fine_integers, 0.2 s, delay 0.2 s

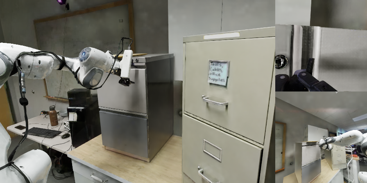R 678 30 582, 91 -11 -40, -40 -3 -91, 87. Camera -174 -560 735, 81 54 -23, 55 -83 -5
67802,2978,58236,-15041,15621,-11014,8740

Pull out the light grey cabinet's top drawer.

69747,3187,58348,-15044,15548,-10935,8757
